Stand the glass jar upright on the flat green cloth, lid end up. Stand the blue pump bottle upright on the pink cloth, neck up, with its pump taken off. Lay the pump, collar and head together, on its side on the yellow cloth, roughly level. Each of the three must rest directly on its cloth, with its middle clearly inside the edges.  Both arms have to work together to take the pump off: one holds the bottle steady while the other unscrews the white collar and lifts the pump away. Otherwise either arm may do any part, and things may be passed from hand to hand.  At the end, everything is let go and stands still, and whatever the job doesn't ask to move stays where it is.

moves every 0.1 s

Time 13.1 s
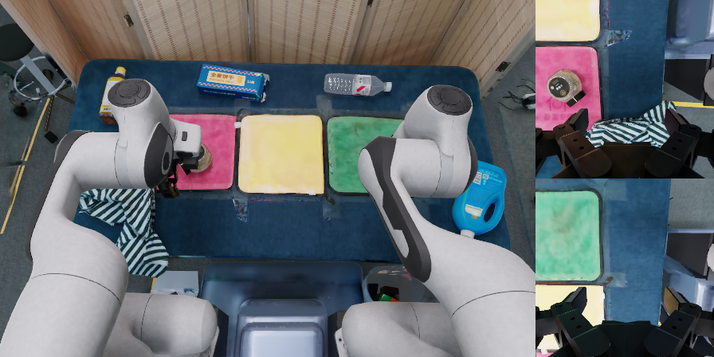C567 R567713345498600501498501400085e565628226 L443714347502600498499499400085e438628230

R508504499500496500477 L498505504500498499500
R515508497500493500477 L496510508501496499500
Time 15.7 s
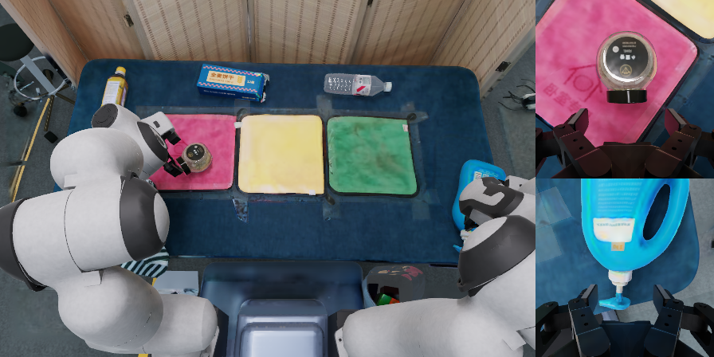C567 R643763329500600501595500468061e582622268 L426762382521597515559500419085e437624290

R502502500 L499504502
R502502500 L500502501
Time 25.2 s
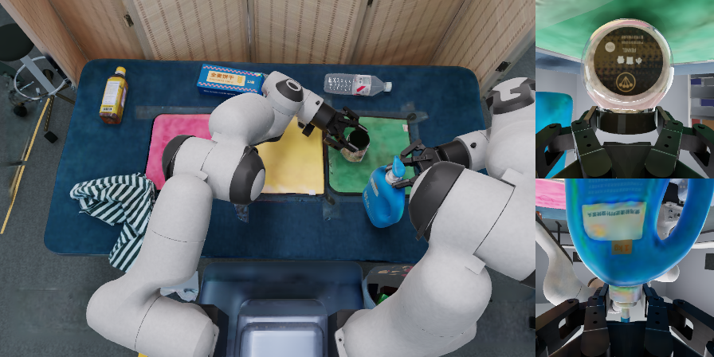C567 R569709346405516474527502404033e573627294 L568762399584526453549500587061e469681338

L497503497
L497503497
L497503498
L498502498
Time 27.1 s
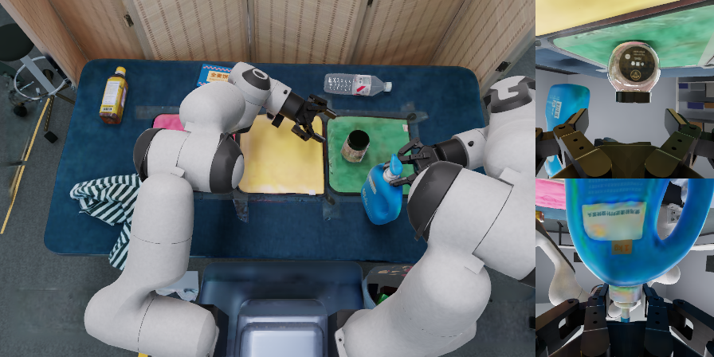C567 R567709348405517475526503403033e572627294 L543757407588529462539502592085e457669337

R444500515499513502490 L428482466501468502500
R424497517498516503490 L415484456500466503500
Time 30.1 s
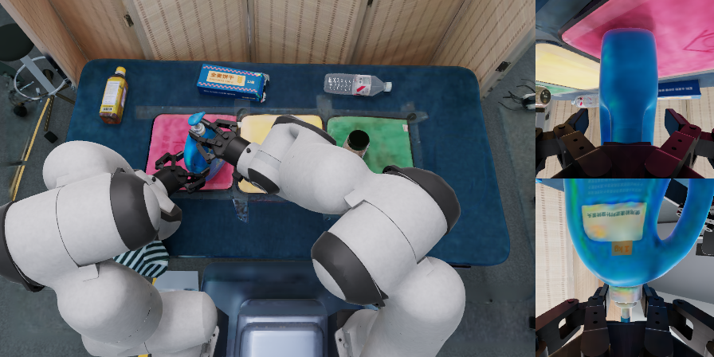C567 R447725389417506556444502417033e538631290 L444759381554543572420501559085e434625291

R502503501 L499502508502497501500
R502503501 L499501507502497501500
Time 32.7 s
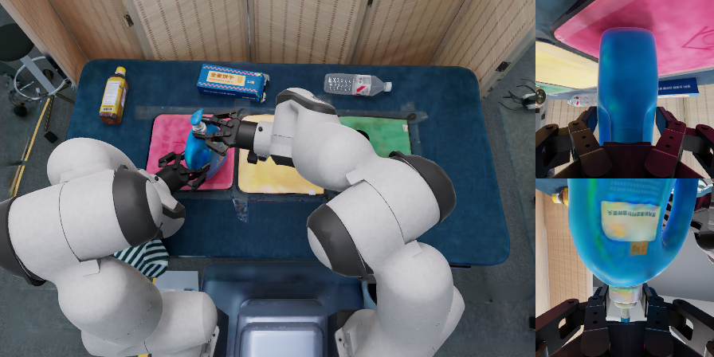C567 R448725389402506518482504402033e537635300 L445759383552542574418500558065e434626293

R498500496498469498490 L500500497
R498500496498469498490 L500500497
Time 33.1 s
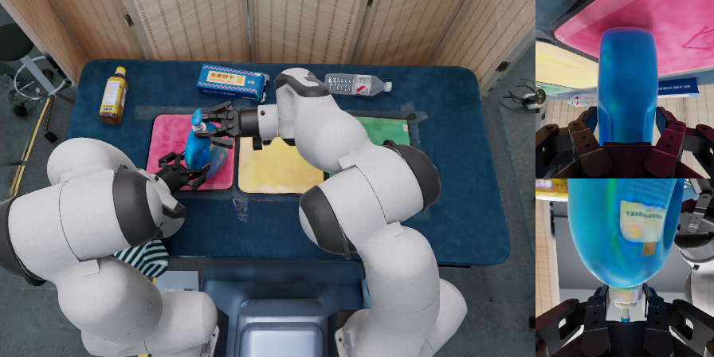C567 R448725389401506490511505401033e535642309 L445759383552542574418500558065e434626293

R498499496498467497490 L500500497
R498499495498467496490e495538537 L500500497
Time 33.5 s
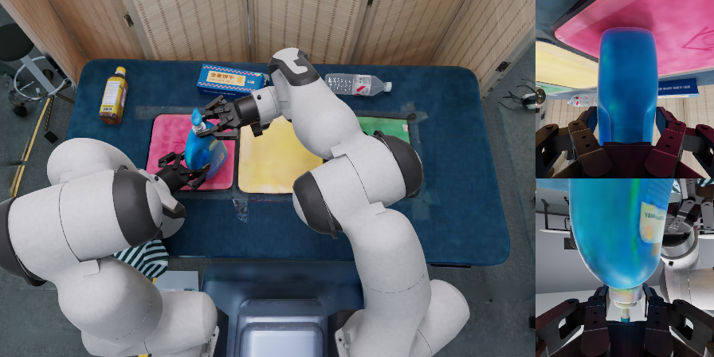C567 R449725388408506462538504408033e534653319 L445759383552542574418500558065e434626293

R499496495499467496490 L500500498
R500494496500469496490 L500500498
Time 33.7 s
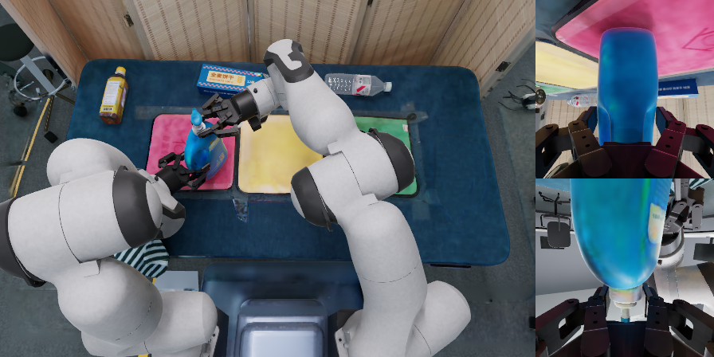C567 R449725388414505450550504414033e533659323 L445759382552542574418500557065e434625292

R500493496500471496490
R500488497501476496490
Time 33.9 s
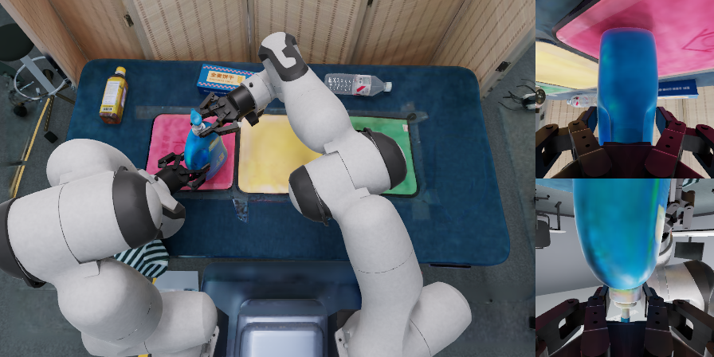C567 R448725388420505440560503420033e533666328 L445759382552542574418500557065e434625292

R501484497501480496490
R501479497502485496490
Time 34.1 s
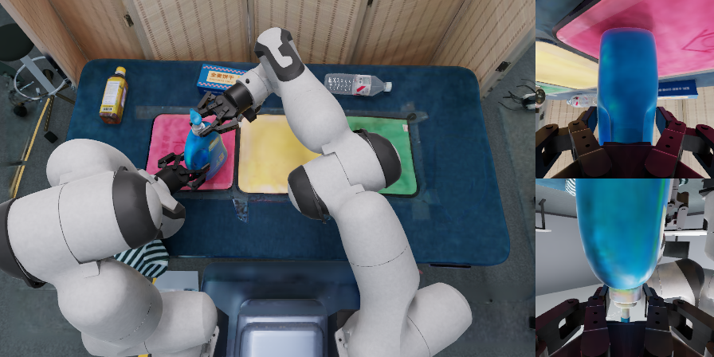C567 R448724388425505434566503425033e533672330 L445759382552542574418501557065e434625292

R501476497502489496490
R501475497502492496490
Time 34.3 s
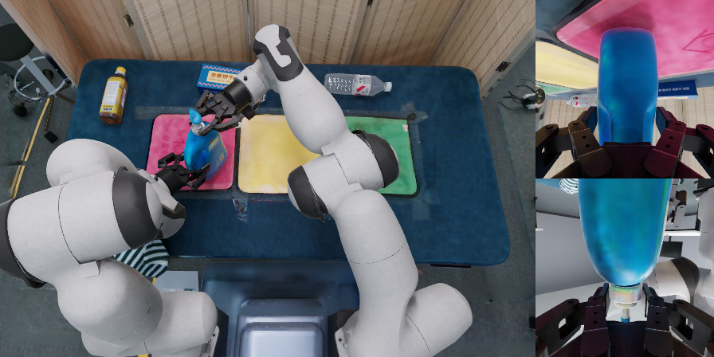C567 R448723388428505431569504428033e533674331 L445759382552543574418501557065e434625292

R501474497501494496490
R501474497501495495490
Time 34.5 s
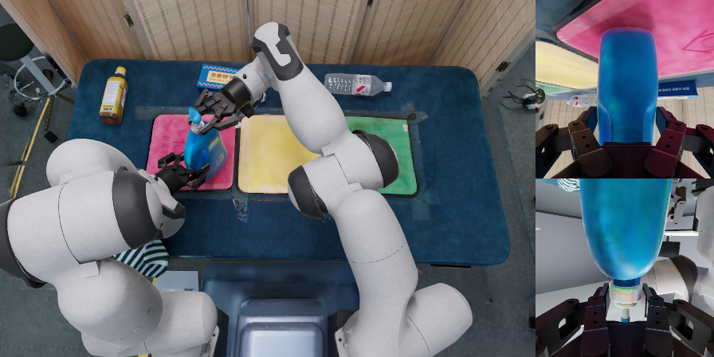C567 R448722388428505430570504429033e533675331 L445759382552543574418501557065e434625292

R501474497501495495490
R501474497501495495490
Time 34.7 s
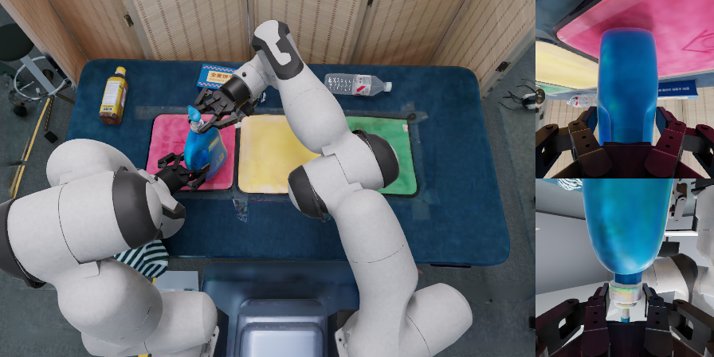C567 R448721388429506430570504429033e533675331 L445759382552543574418501557065e434625292

R501477496500495495490
R502480494500496496490
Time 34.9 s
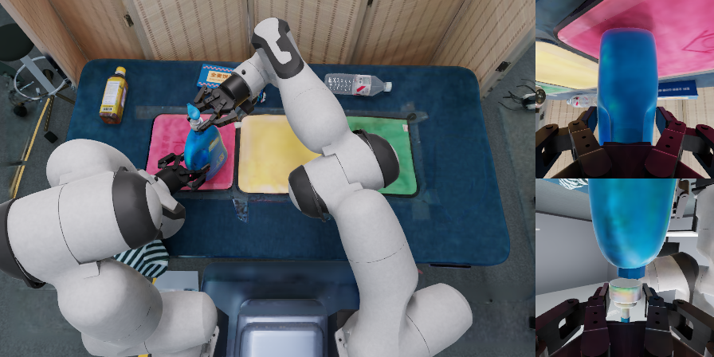C567 R448719389429506430570504429033e533675332 L445759382552543574418501557065e434625292

R502482493500496496490
R502483493500496496490
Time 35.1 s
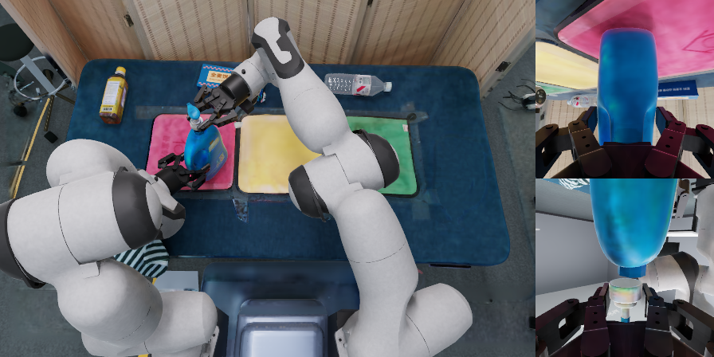C567 R448719389429506430570504429033e533675332 L445759382552543574418501557065e434625292

R502484493500496496490
R502484493500496496490
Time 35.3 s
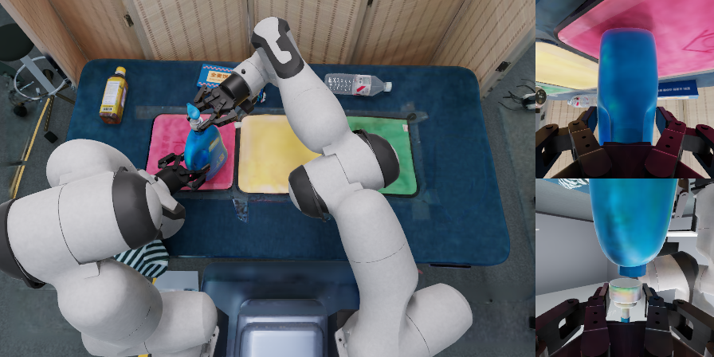C567 R448719388429506430571504429033e533675332 L445759382552543574418501558065e434625292

R502484494500496496490
R502487495500497497490
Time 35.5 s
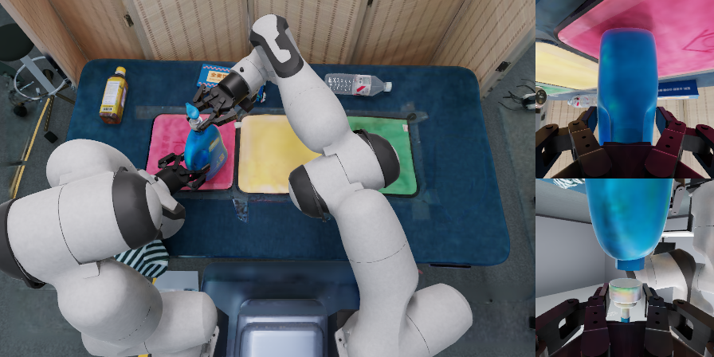C567 R448717388431507428572502431033e533674331 L445759382552543574418500558065e434625292

R502491497
R502496498
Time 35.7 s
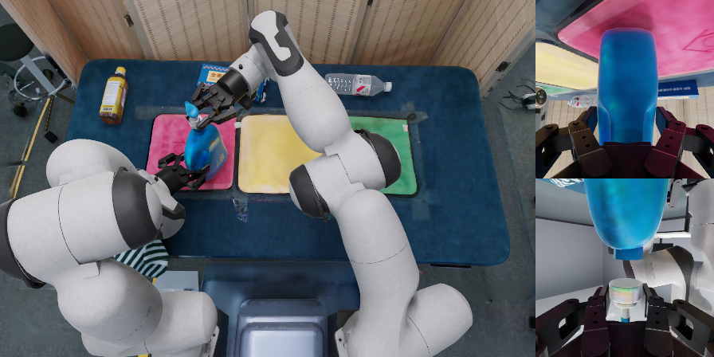C567 R448715387432509427573502432033e534673331 L445759382552543574418500558065e434625292

hold
R501503500
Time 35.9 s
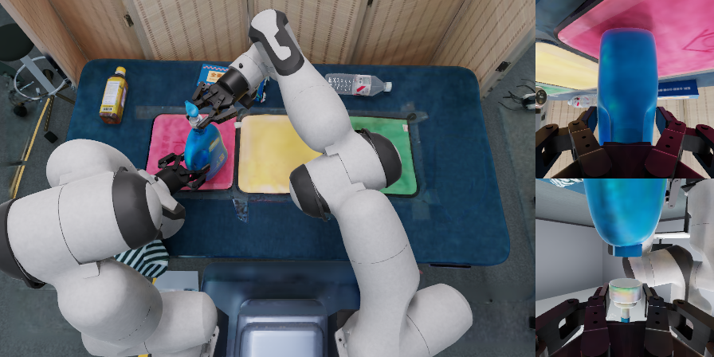C567 R449714387432509427573502432033e534673331 L445759382552543574418500558065e434625292

R500503499
R500503499
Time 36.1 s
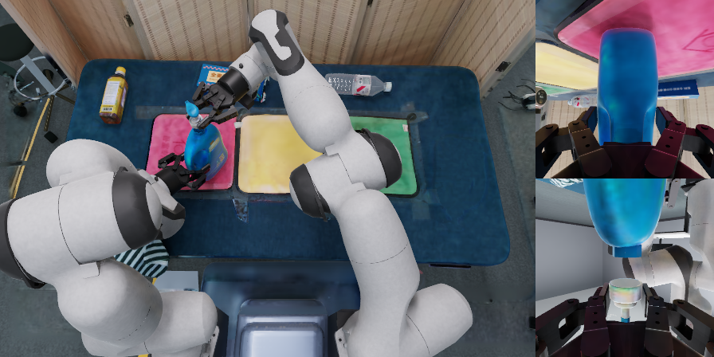C567 R449715387432509427573502432033e534673331 L445759382552543574418500558065e434625292

R499503499
R499502500
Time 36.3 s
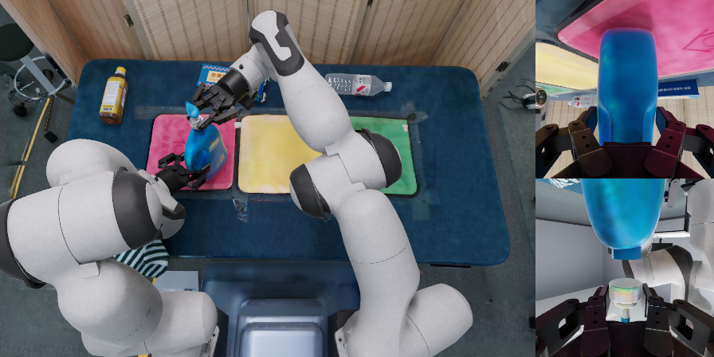C567 R449715387432508427573501432033e534673331 L445759382552543574418500558065e434625292

hold
hold
hold
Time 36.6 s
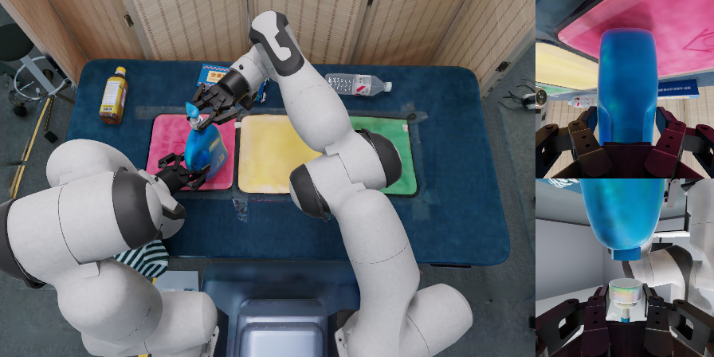C567 R449715387432508427573501432033e534673331 L445759382552543574418500558065e434625292

R505500502503500499490 L500500501500500500520
R510501503505500497490 L500499501500500500520
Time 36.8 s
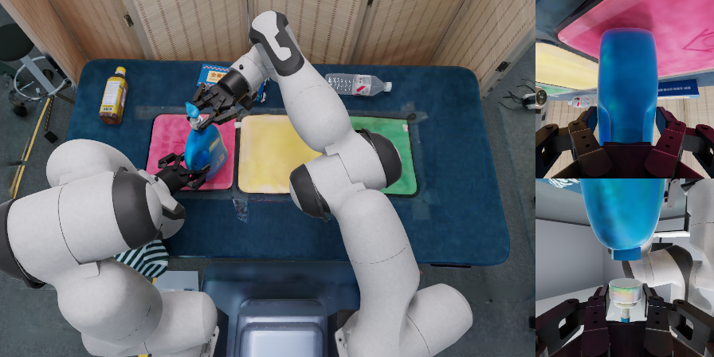C567 R449715387432509427573501432033e534673331 L445759382552543574418500558067e434625292

R526501506512500491490 L500499501500500500520
R540501508518500485490 L500499501500500500515
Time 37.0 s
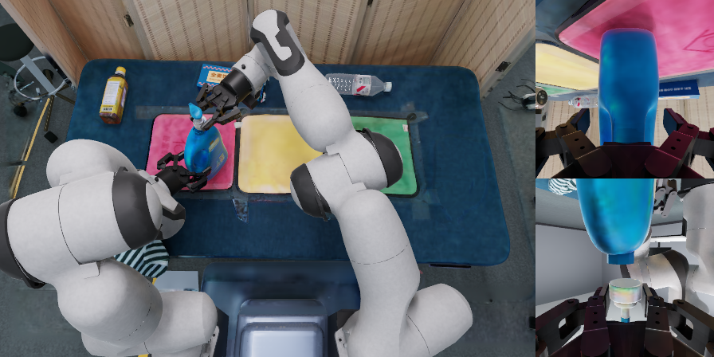C567 R453717388433515427574501433033e534671331 L445759382552543574419500558083e434625292

R550498510523501481490 L499499502
R554495510525502479490 L499498502
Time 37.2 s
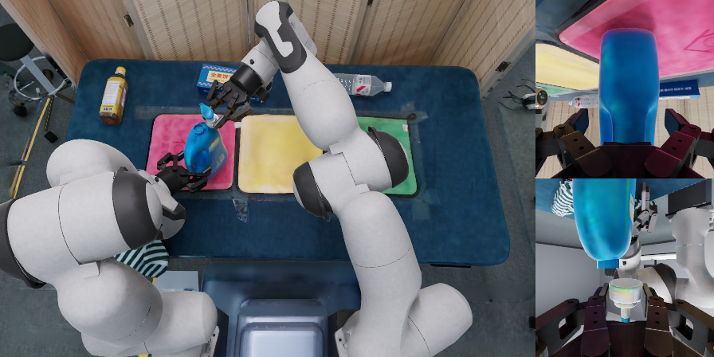C567 R459718389435525428574500433033e535669330 L445759382552543574419500558085e434625292

R555497508526502479490 L495495497
R554501506526502479490 L491492492
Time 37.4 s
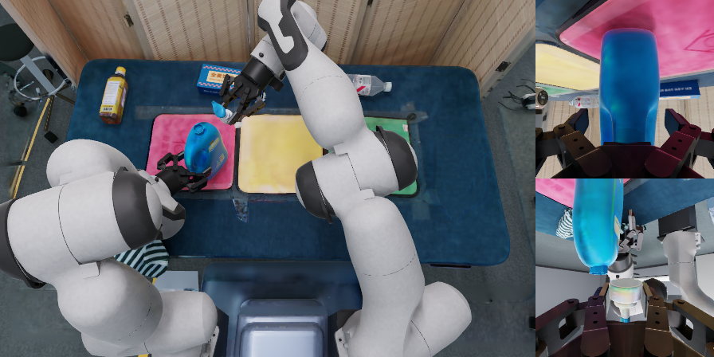C567 R470717392440546434574500433033e536660325 L445759381553543573419500559085e434625292

R552509505526502479490 L482485479
R551516504526501479490 L473477467
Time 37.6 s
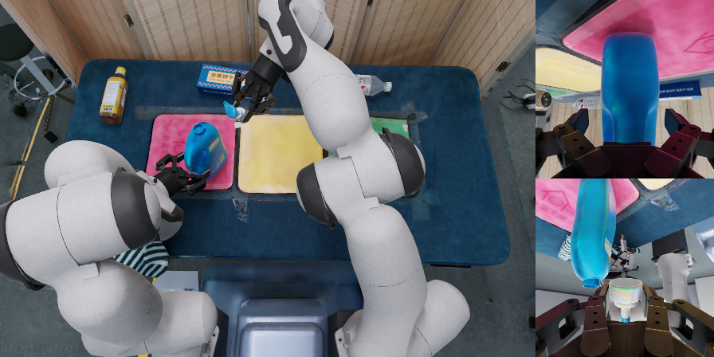C567 R476718394445557439574500432033e536655321 L445759380554544572420499560085e434625292

R549525503525501479490e502455456 L466469457501497499500
R547531501525500480490e503458456 L464462452501496498500
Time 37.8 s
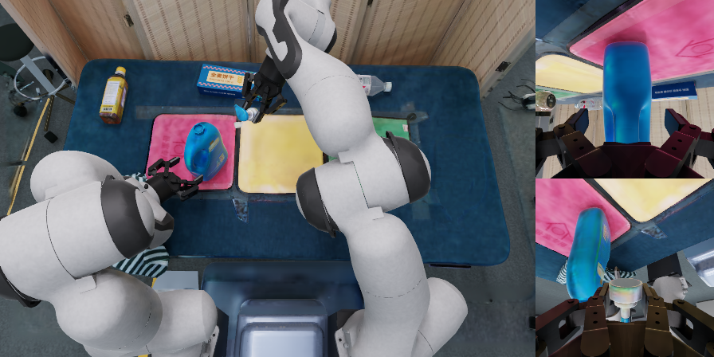C567 R486723396455574450574499432033e535648315 L439757373554545572421499561085e432623285

R542537500525500480490 L471463459502496497500
R538541498525500481490 L479468468502496497500
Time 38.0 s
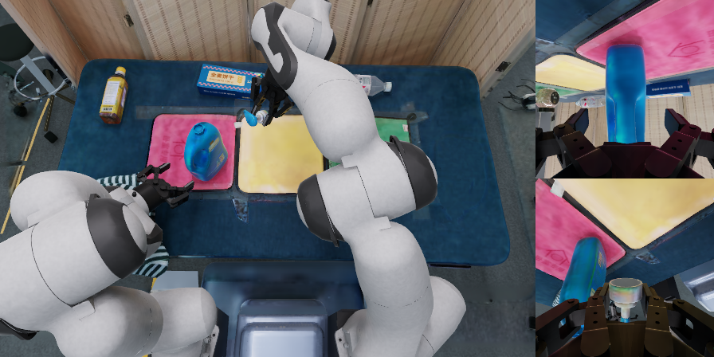C567 R491728397461582458573499432033e535645311 L435754368554544572420498560085e432622278

R532546496525500480490 L489477481501496497500
R528548495525499480490 L496485490500497497500
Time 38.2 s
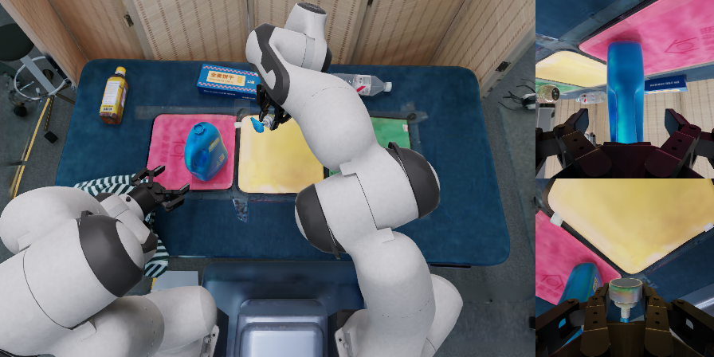C567 R497737399474592471573500432033e534641305 L433750365553542574419498559085e433621270

R522550494524499480490 L498491495499498498500
R519550494524500480490 L497495497499498498500
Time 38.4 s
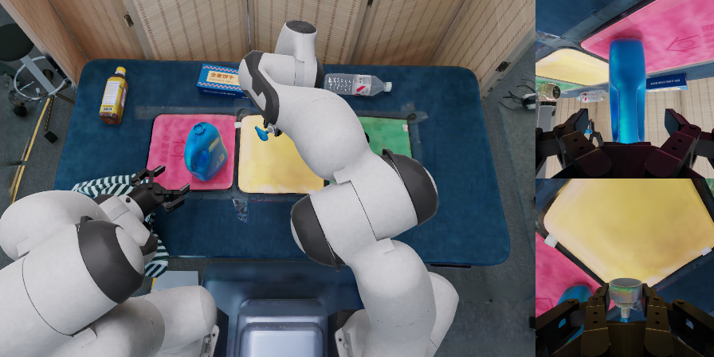C567 R499746398485597483574500433033e532639301 L433749364553542574420498559085e433621269

R515547495524501479490 L496496498498498498500
R512544496525502479490 L496496498498498498500
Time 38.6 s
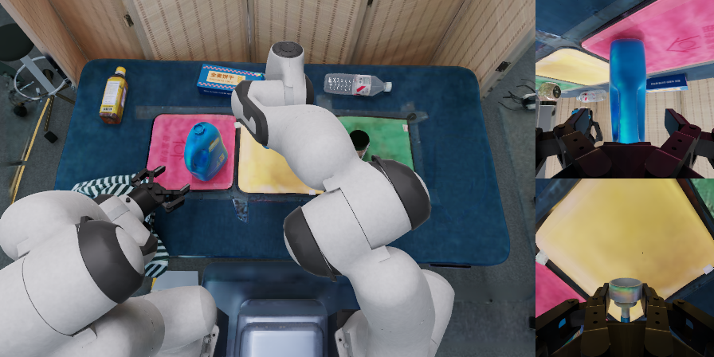C567 R501754398496600495574500433033e529639298 L433749364553542573419499559085e433621269

R510549497518502485490e479507490 L496495498
R509558500512501491490e479517506 L496496499
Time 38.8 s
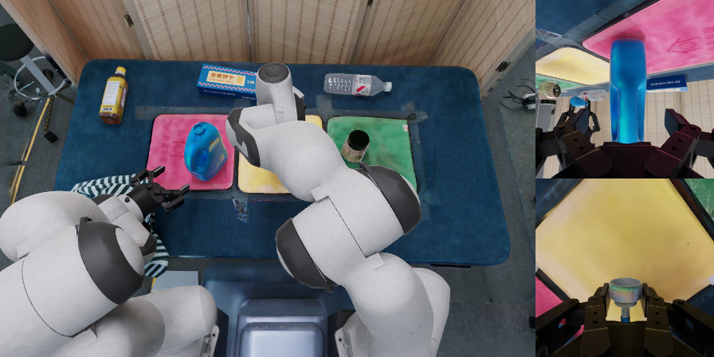C567 R501761396503600503575500433033e525639296 L433749364553542573419500559085e433621268

R512556505507501496490 L497496499
R514552510504502497490 L499498499
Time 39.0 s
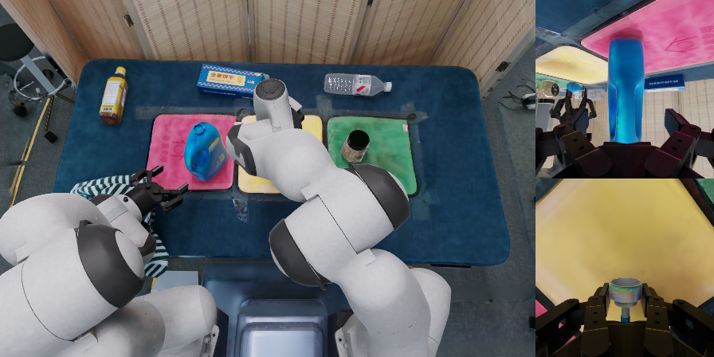C567 R503771395506600506575499434033e523642297 L432748364553542574419500558085e434621267

R511539511503502499490
R505528511503502501490
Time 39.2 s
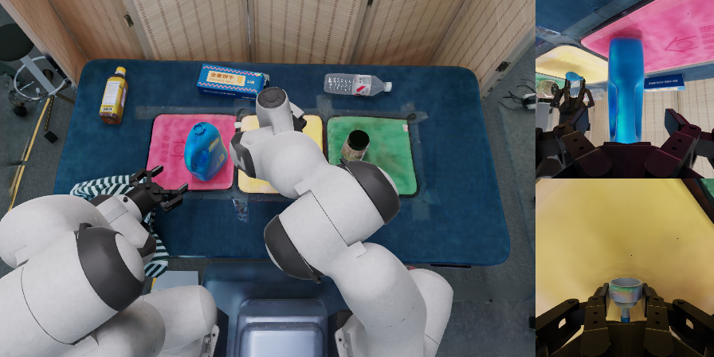C567 R505776395508600506574498433033e521645300 L432748364552542574418500558085e434621267

R499517511503502502490
R496511510502501503490
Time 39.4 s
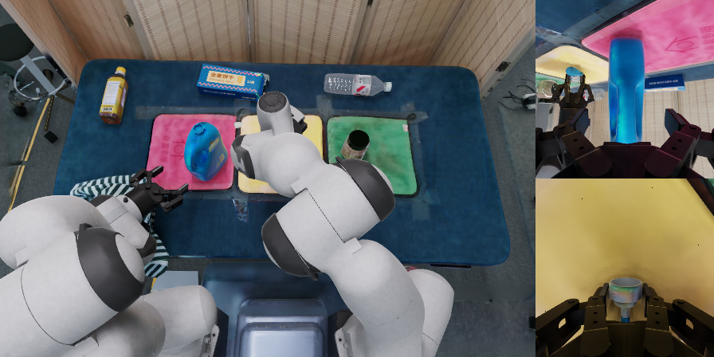C567 R506781395509599506574498433033e520647301 L432748363552542574418500558085e434621266

R495505510502501503490
R496501511502500503490
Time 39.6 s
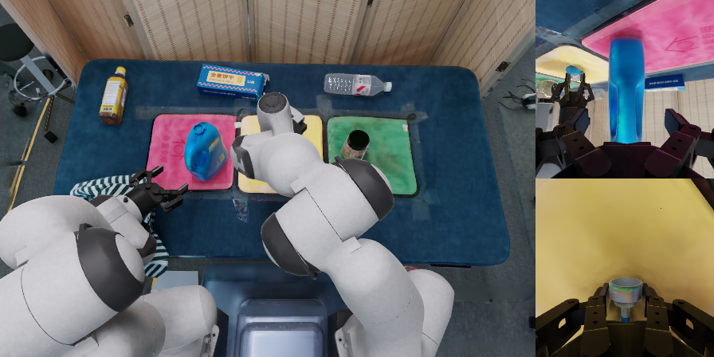C567 R506781395508599506574498433033e520647302 L432748363552542574418500558085e434621266

R496501511502500502490
R496501511502500502490
